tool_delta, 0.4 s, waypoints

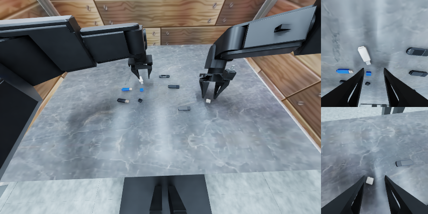R 211 320 235, -7 77 -64, -99 1 12, 47. L -88 323 363, 1 100 -9, 99 0 11, 46. Base. Camera 367, -1 87 49, 100 1 0

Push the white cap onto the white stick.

R496495500488510512501 L514486505498489483501 B500500500
